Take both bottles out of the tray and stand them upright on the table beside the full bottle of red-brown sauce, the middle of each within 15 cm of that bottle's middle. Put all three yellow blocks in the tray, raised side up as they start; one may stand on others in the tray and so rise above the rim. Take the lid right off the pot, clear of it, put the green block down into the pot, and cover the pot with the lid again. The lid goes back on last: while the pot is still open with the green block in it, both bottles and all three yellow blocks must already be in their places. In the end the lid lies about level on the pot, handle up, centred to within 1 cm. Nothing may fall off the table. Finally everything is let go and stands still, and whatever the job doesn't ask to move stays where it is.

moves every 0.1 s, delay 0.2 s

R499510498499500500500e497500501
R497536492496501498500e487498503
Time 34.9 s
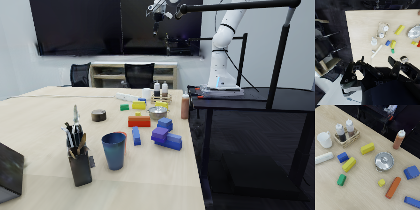C518 R494481606483596521493520402087e623403570

R496572482493502497500e473497506
R499610472489504496500e458497509
R510638465486507494500e445498511
R511605473489506496500e456499509
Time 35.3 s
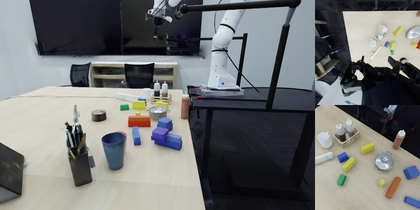C518 R495493604486597518493517402087e619403571

R523605473490509495500e454502509
R535602472490511496500e455504508
R547603471491513495500e454506507
R551592475493512495500e457507506
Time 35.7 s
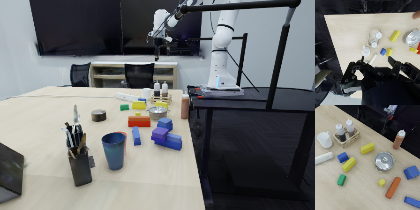C518 R500529596494600508488507401087e605403574

R540565482495510496500e468507505
R522534489497507499500e482504502
R506511494499504501500
R498499496499503502500
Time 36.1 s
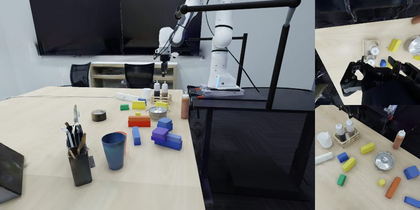C518 R516557589502600501478501402087e593405576

R496496497499502502500
R497496497500502502500
R497496497
R498496497
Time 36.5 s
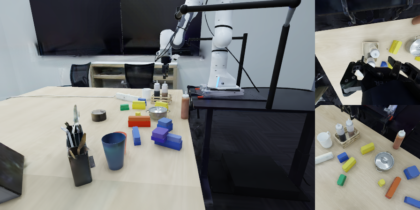C518 R516558589502600500477501403087e591405576

R499497497
R500497498
R501498498
R502499499
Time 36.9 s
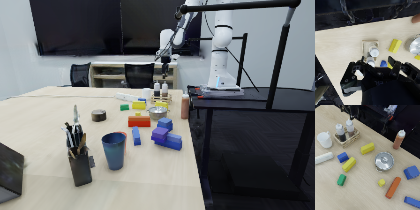C518 R515557588500600500476500403087e591405576

R502500499
hold
hold
hold
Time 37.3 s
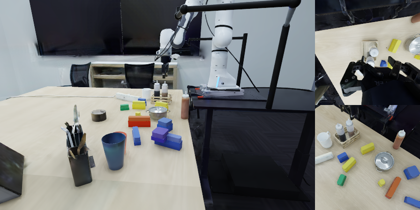C518 R516557588500600500476500403087e592405576

hold
hold
R498511501500500500487
R497522501500500500487
R497538501499500500487
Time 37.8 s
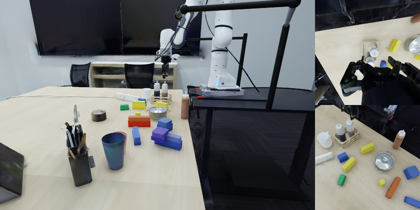C518 R516557588500600500476500403085e590405576

R498551501
R498553501
R499550502
R497538502
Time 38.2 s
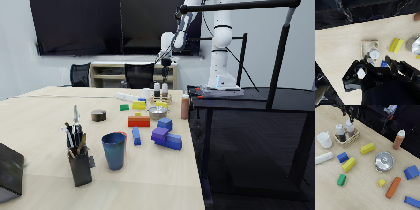C518 R516566587498600500475500403071e584408577

R495526503
R493516503
R493510503
R494507503
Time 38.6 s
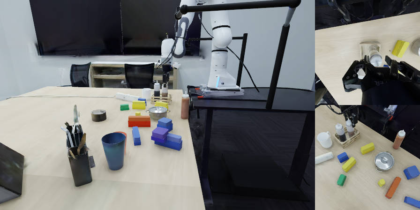C518 R517574587499600500475500403071e575412579

R494507503
R497507503500498499460
R499506502500499499460
R501504502500499499460
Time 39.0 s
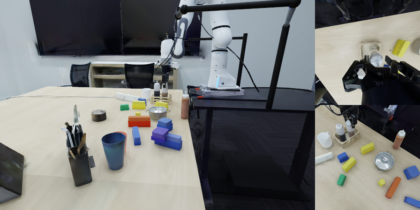C518 R516574587499600500475500403068e573412579

R501502502500499500460
R500501502500499500460
R501501502500499500460
R501501502500499500460
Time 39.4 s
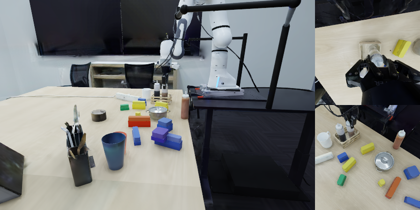C518 R516575587500600500475500403048e572413579

R501501502
R501501502
R501501502
R501501502
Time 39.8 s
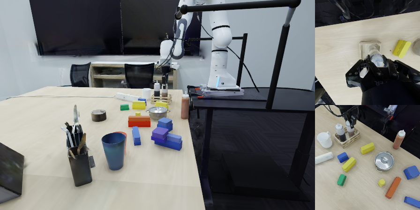C518 R516575587500600500476500403048e572413579

R501501502
hold
hold
hold
hold
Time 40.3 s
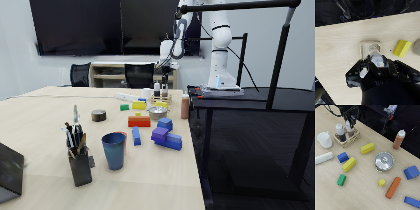C518 R516575588500600500476500403048e573413579

hold
R504490499
R508480498
R509456498
R511432498
R508419495
R507416493
R510435475
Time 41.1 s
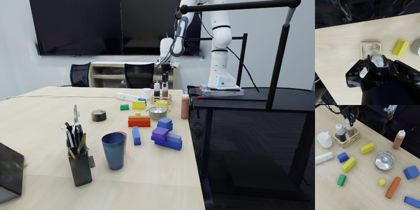C518 R516567588501600499476500403048e581409578

R512456458
R516475435
R518485419
R519489411
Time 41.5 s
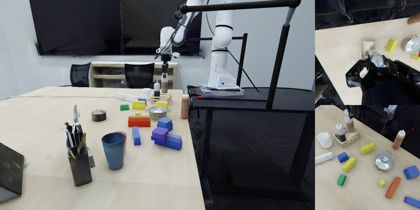C518 R515553583499600500478499403048e596404574

R519488409501503499490
R518487411501503500490
R518486414501503500490
R516486415501503500490
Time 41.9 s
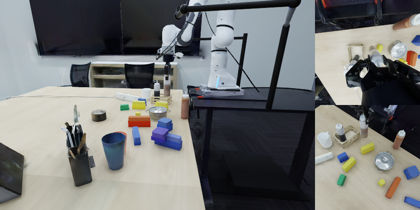C518 R520553553500600499479499402048e599404568

R514486415501503500490
R513488413501503500490
R512491412501503499490
R511494414502503498490
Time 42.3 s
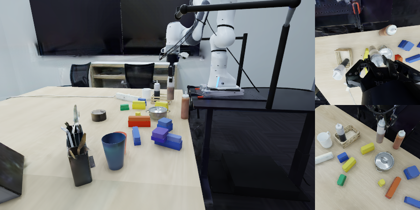C518 R524552530499600499479498402048e599404564

R509497416503503498490
R504512431503503498490
R500527445503502499490
R498540468503502499490
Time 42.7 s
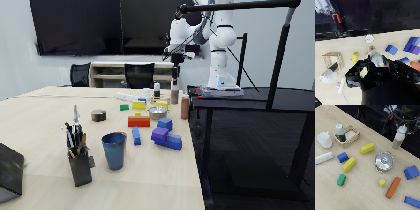C518 R528551504499600498478497402048e593406560

R496547482502503499490
R495544491
R494538495
R494527495
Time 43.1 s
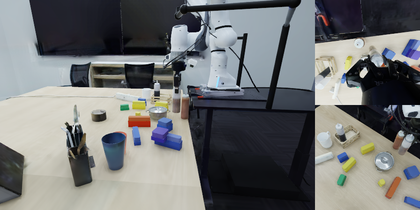C518 R529565495502600499477499403048e577412555

R495519494501501503490
R495512494501501504490
R495507495502501504490
R496504496502501504490
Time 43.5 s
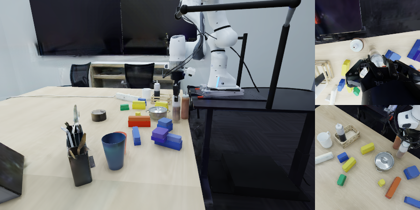C518 R529575495503600498477499403048e569418552

R496502497502501503490
R496499497501501503490
R497498498501501503490
R497499498501501503490
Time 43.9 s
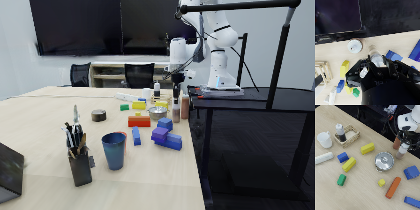C518 R529576495502600499476500403048e567419551

R498499498501501503490
R498499499502500503490
R498499499502500503490
R498498499
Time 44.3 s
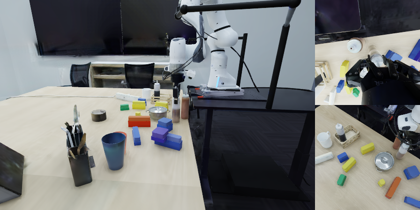C518 R529576494502600499476499403048e567419551

R498498500
R498498500
R498498501
R498498501
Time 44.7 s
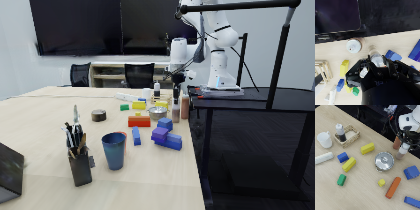C518 R529577494500600500477500403048e567419550

R498498501501501501524
R498498501501501501524
R498498501501501501524
R499498500500501501517
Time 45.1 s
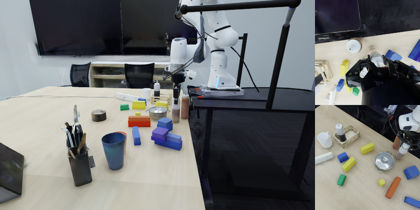C518 R529577494500600500477500403052e567419550

R499498500500500500508
R500498499
R500498500
R500498500
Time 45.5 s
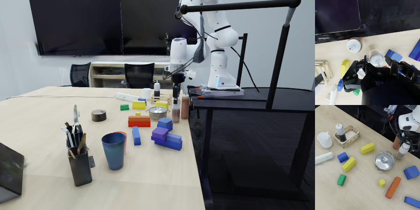C518 R528577494500600500476500403072e567419550

R501498500
R501498500
R501498501
R500498501
R500498502
R500499502
R500499502
R500499502
R500499502
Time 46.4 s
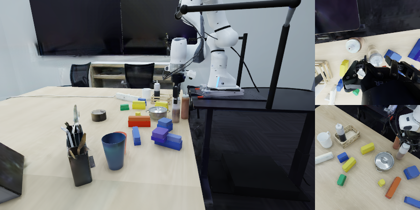C518 R528576494500600499476499403072e567419550

R500499502
R501499502
hold
hold
hold
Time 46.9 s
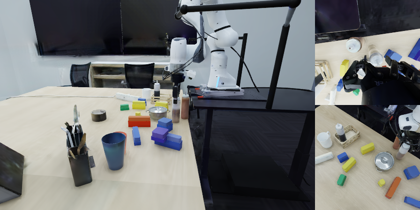C518 R528576494500600499476500403072e567419550

hold
R503489503
R506479505
R506456510
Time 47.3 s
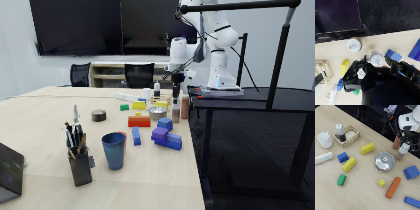C518 R528576494500600500476500403072e569418551

R504437516
R496433534
R489436551501500503500
R482456570502500504500
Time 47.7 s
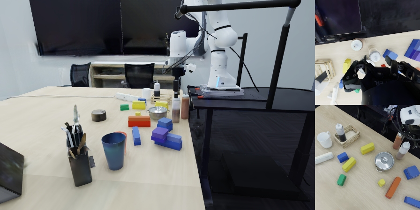C518 R529562495503600498476499403072e578412556

R478475580502500503500
R477489585
R476497586
R476500585
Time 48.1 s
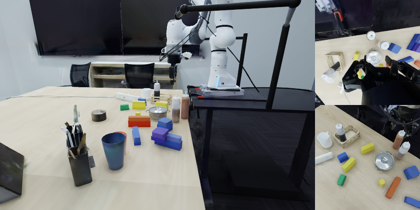C518 R522551517501600500476501403072e593405562

R475500583
R475499582
R474499581
R473499581
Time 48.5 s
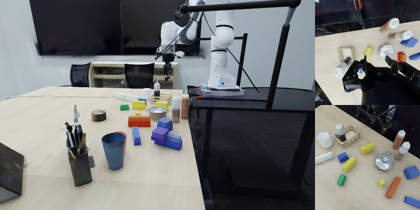C518 R516552540502600501476501403072e595404566

R473500581
R469505581
R465510581
R466518573
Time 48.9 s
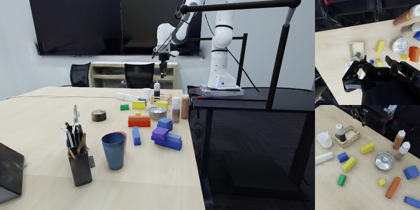C518 R510551569501600500475500403072e593405571

R469525565
R474526549
R477525537
R481521526
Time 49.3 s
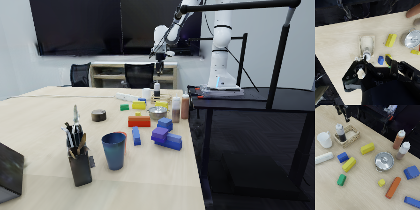C518 R505553589502600499475499403072e588406576

R484517519502498502500
R487513514502499503500
R488510512502499503500
R489508510502499503500
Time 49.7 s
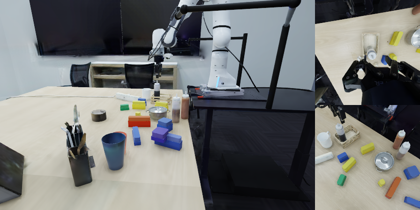C518 R503557593502600498475499403072e583408579

R489507509502499502500
R489507509502499502500
R489507509502499502500
R491507508
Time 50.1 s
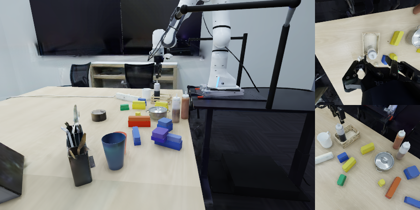C518 R502557593502600498475499403072e582409580

R494506506
R497504503
R498501501
hold
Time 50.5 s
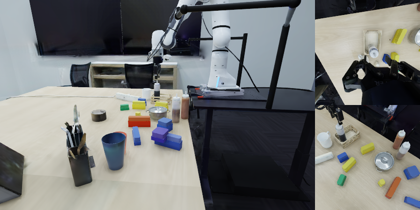C518 R500559596500600500477500403072e580409581

R500498499
R501498499
R502498499
R502498499
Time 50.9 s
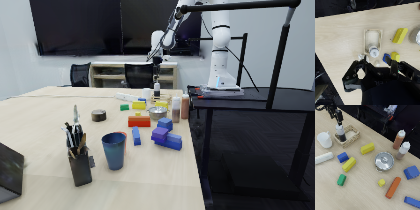C518 R500559596500600500477500403072e579410581

R502498499
R502498499
R502498499
R502498499
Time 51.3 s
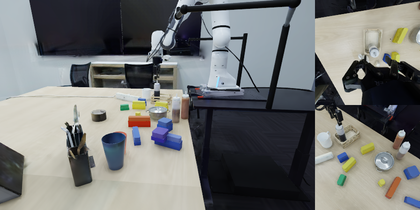C518 R500559596500600500476500403072e579410581

R502498499
R502498499
R502499499
R502499499
R502499499
R502500499
R502500499
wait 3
